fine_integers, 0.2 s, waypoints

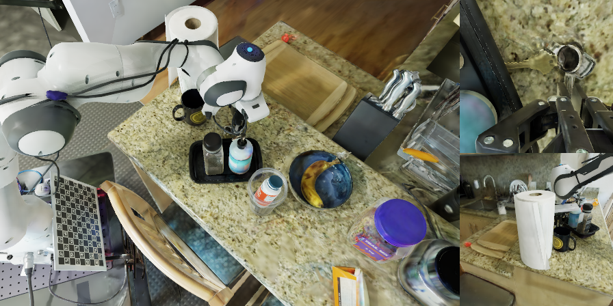R 655 123 14, -5 -1 -100, 54 84 -4, 10. Camera 460 -380 887, 15 44 -89, 96 -27 2
65497,12265,1433,-8670,-29742,411,1019

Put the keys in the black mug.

65832,14308,4859,-8646,-29739,392,38
